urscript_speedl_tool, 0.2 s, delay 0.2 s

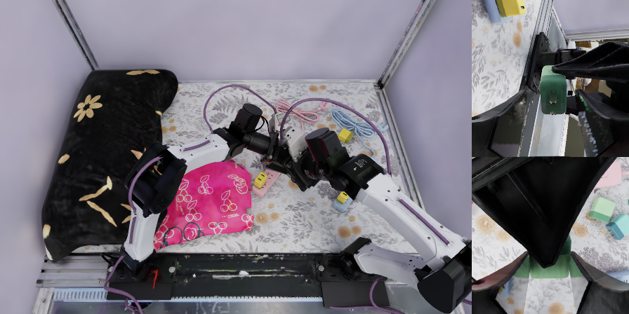R 167 778 408, -39 76 52, 70 -12 71, 41. L 152 786 428, 93 27 -26, 19 -93 -31, 55. Camera 964, -1 86 51, 100 1 0

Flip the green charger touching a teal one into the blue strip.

speedl(in_tool([0.000, 0.000, 0.000, 0.00, 0.00, 0.00]), a=5) # right
rq_move(178) # right
speedl(in_tool([0.000, 0.000, 0.000, 0.00, 0.00, 0.00]), a=5) # left
rq_move(209) # left
